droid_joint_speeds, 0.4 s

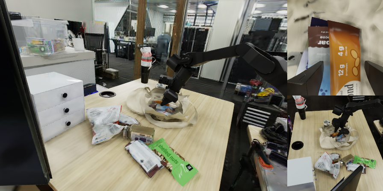R joints -26 142 122 -50 -17 -36, 523 -200 41, 42 12 -90, 23 -97 -2, 50. Camera 348 433 343, 38 -84 -39, -89 -45 10

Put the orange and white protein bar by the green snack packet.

[0.00, 0.00, 0.01, 0.00, -0.02, 0.01, 0.49]
